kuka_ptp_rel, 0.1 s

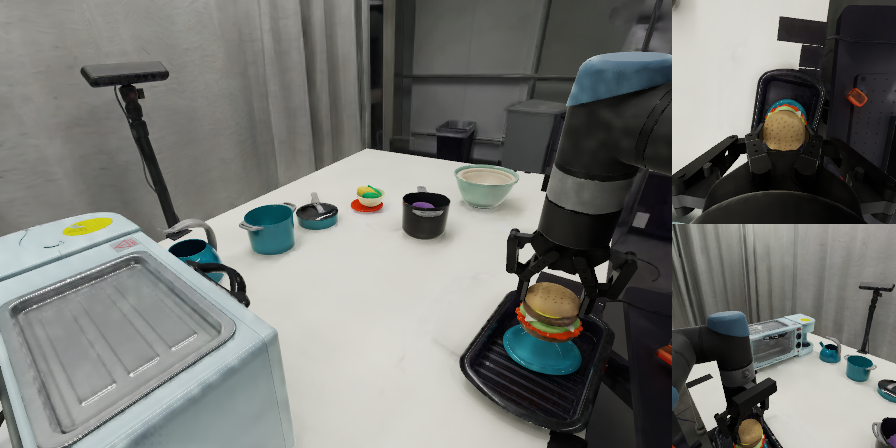R joints -210 -101 147 -139 -94 59, 317 -54 104, 0 -9 -100, -100 0 0, 59. Camera 347 422 430, 50 -73 -46, -84 -54 -5

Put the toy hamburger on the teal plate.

PTP_REL {A1 -0.02, A2 0.36, A3 0.14, A4 -0.47, A5 0.00, A6 -0.03}
GRIP(19.5)
